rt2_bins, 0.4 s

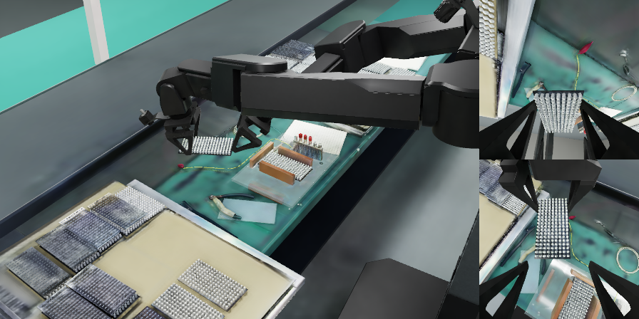R 500 107 153, 55 24 -80, 39 -92 -1, 98. L 607 167 131, -20 -8 -98, 39 -92 0, 67. Camera -34 1019 892, 40 -69 -61, -86 -50 0

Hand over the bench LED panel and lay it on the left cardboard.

0 125 107 134 126 135 116 1 105 166 126 127 127 114 113
